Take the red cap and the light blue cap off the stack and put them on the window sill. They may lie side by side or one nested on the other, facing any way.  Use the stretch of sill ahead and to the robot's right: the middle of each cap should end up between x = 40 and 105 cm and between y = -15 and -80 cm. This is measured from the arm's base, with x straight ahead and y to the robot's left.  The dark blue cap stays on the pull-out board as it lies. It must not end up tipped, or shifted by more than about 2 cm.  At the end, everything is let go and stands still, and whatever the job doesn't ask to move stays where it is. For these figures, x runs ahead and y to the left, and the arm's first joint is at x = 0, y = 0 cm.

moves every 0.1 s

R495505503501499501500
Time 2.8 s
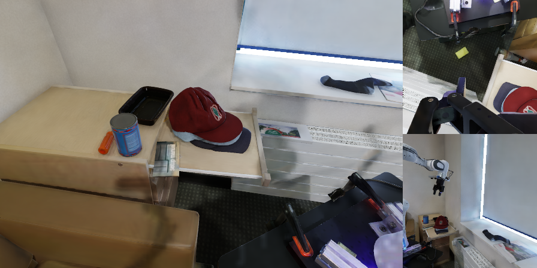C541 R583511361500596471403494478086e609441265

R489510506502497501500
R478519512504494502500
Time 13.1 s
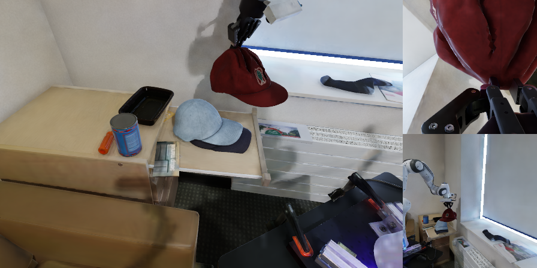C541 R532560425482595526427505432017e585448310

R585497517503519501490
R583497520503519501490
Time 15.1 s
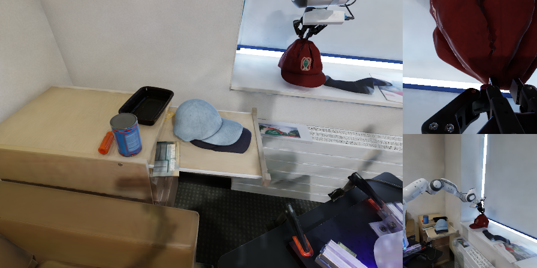C541 R616572496515590540401510514017e594490354

R497530515
R496518511
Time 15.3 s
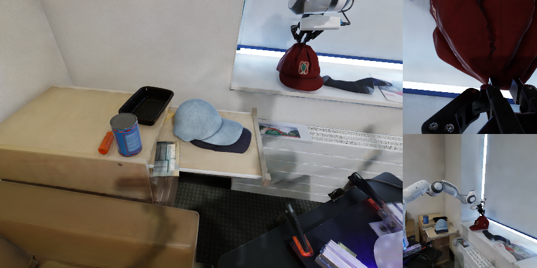C541 R616576498515590540402510514017e594494355

R497510509
R497507507
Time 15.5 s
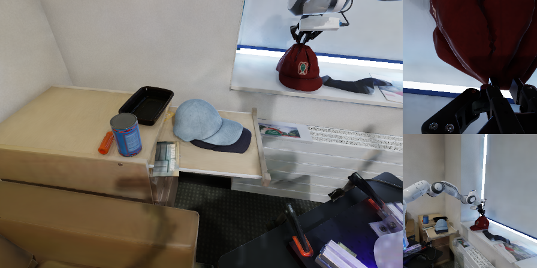C541 R616576498515590540402510514017e594495355

R497507505
R497509504
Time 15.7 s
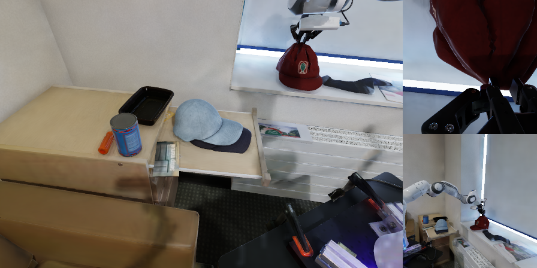C541 R616575499515590541402510514017e594495355

R497510504
R498510503
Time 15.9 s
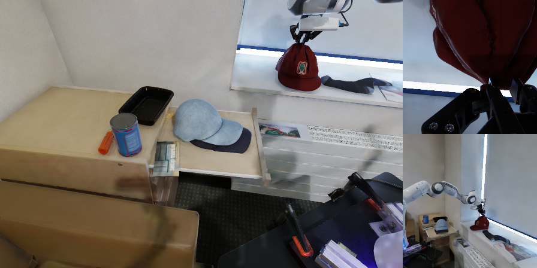C541 R616576499514590541402509515017e594495356

R499507502
R499505501
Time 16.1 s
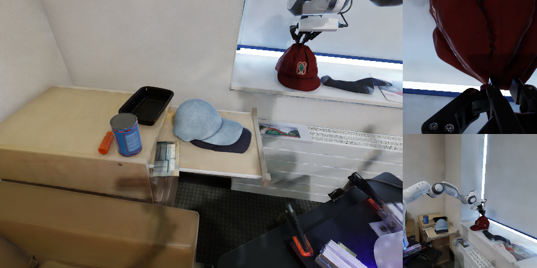C541 R616577500514590541401508515017e595497356

R498505499
R498505498
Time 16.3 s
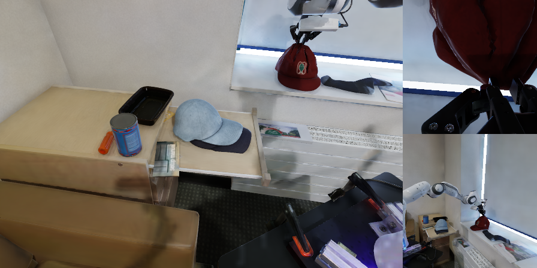C541 R616577500513590541401508515017e595497356

R498505497
R498505497
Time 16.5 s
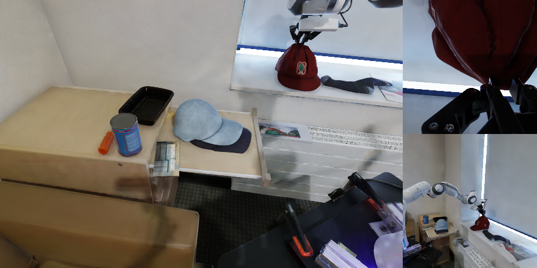C541 R616577500513590541401508514017e595497356

R499505497
R500505497
R500504497
R500504497
R500504497
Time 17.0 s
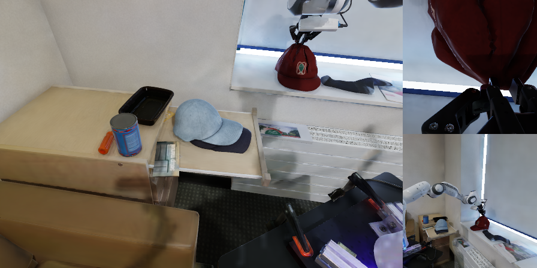C541 R615577500513590541401508514017e595497356

R500504497499500500540
R500504497499500500540
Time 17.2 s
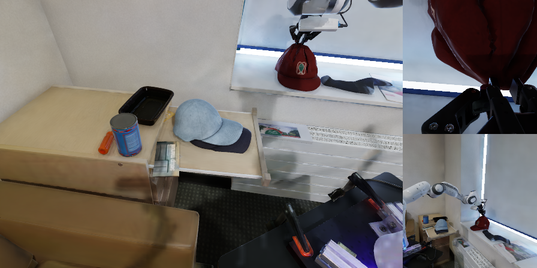C541 R615577500513590541401508514017e595497356

R500499495499500500540
R501488496500500500540
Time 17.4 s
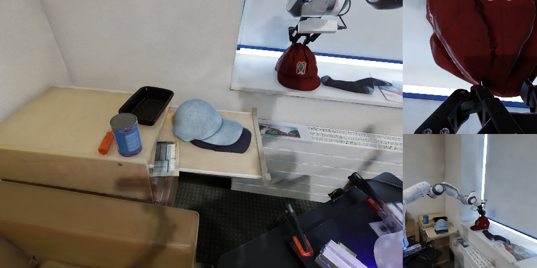C541 R615579500512591540401508513041e595498356

R498475488500500500540
R495464482501500500540
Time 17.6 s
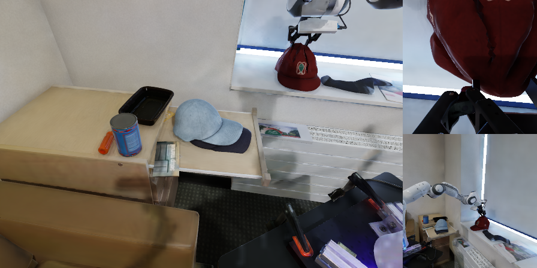C541 R615578499512591540401508513060e595497356

R484459466500495500531
R473457452500490500521
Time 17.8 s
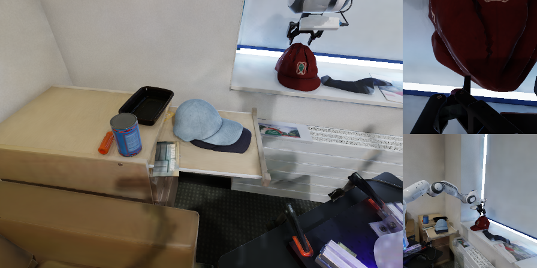C541 R614576498512591540401508512074e594494355

R459466436499484500512
R450476422499480501500
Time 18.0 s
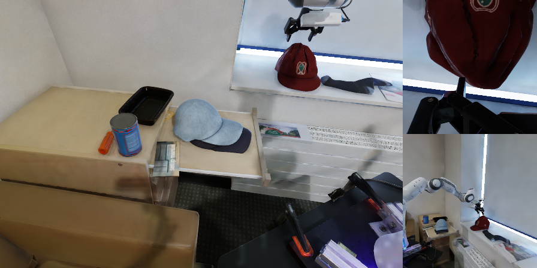C541 R608571492508591541400508503086e592484350

R444484413499478501500
R443489406498476500500
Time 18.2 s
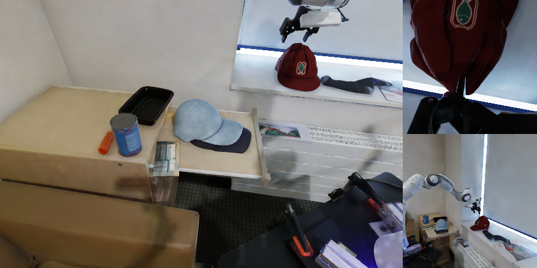C541 R598571483502591541401507491086e591475345

R444492404498476500500
R445492406499476500500
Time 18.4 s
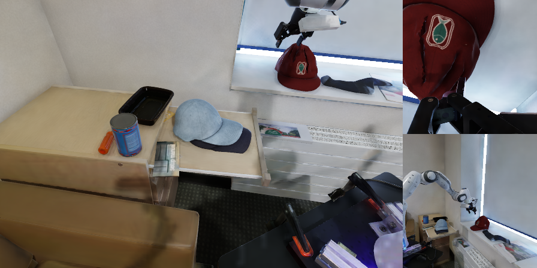C541 R589572472497592538403506478086e590467338

R444492412500476500500
R444494417501476500500
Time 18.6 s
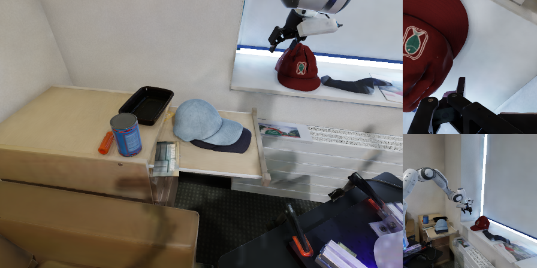C541 R579574460492593536406505465086e590461333

R443497424501476500500
R443501429501476500500
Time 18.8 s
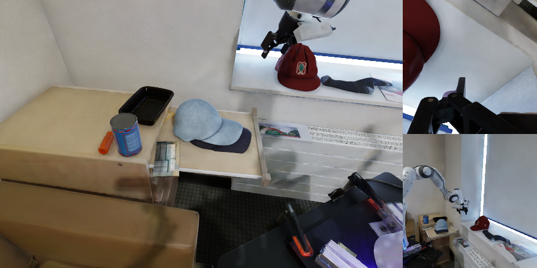C541 R570575452488593534410504456086e590458329

R443505437501476500500
R443507444502476500500
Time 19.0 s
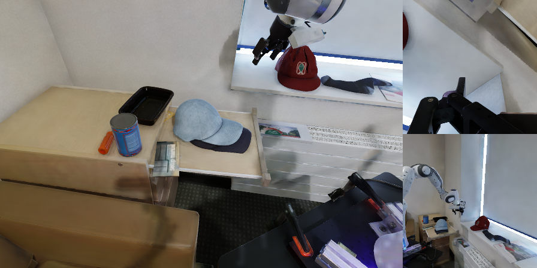C541 R557579441481594530419503441086e589456326

R442511451502477500500
R441514457502477500500
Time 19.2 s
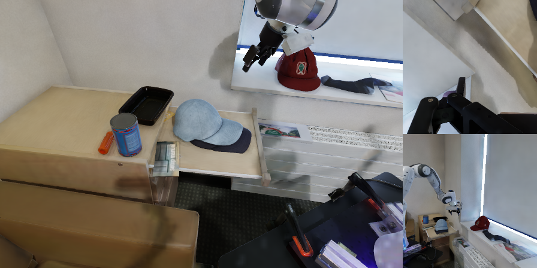C541 R548581435478594527425502434086e589455325

R440516462502478500500
R439519467503478500500
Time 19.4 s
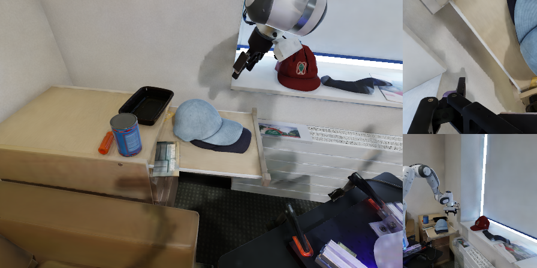C541 R535585425473594522437500422086e587456325

R439523471503478500500
R438526473503479500500
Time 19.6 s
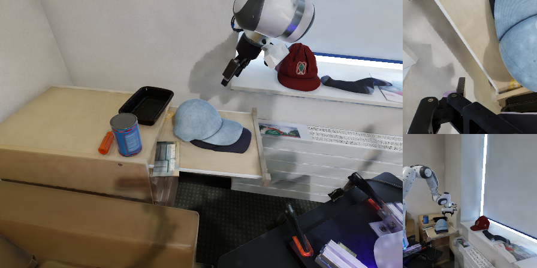C541 R524589419470594518447500415086e585457327

R442524477502480500500
R445522483503482500500
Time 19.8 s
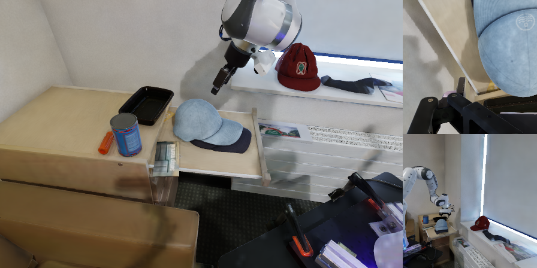C541 R515594413468594514457498410086e582460329

R454517491503485500500
R461514496503487500500
